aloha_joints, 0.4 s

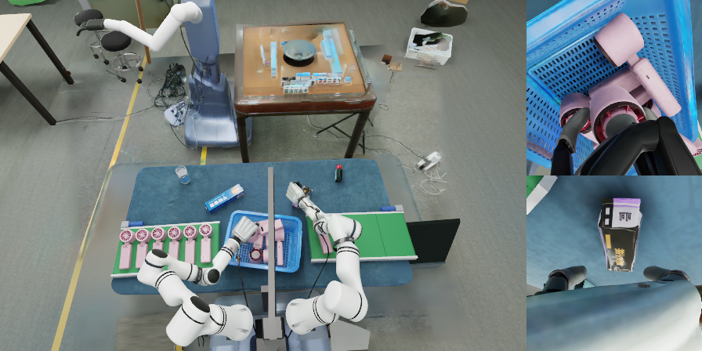R joints 72 -92 -12 -55 -49 40 -60, 588 -215 84, 40 -48 -78, 65 75 -12, 66, tips -1 85 133, -12 138 155, -14 79 84, -31 80 76, -48 86 70. L joints -46 -91 -12 -110 52 62 77, 378 58 123, 5 -33 -94, 76 -60 25, 62, tips 17 82 134, 33 139 146, 27 79 92, 41 82 80, 57 89 63. Camera -125 12 1394, 54 -3 -84, -8 -100 -2
[-0.802, -1.580, -0.206, -1.919, 0.904, 1.081, 1.341, 0.58, 0.017, 0.082, 0.134, 0.033, 0.139, 0.146, 0.027, 0.079, 0.092, 0.041, 0.082, 0.080, 0.057, 0.089, 0.063, 1.254, -1.612, -0.206, -0.964, -0.862, 0.693, -1.045, 0.63, -0.001, 0.085, 0.133, -0.012, 0.138, 0.155, -0.014, 0.079, 0.084, -0.031, 0.080, 0.076, -0.048, 0.086, 0.070]

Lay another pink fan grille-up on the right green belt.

[-0.784, -1.562, -0.212, -1.929, 0.931, 1.072, 1.278, 0.15, 0.017, 0.082, 0.134, 0.033, 0.139, 0.146, 0.027, 0.079, 0.092, 0.041, 0.082, 0.081, 0.057, 0.089, 0.063, 1.254, -1.612, -0.206, -0.964, -0.862, 0.693, -1.045, 0.69, -0.001, 0.085, 0.133, -0.012, 0.138, 0.155, -0.014, 0.079, 0.084, -0.031, 0.080, 0.076, -0.048, 0.086, 0.070]
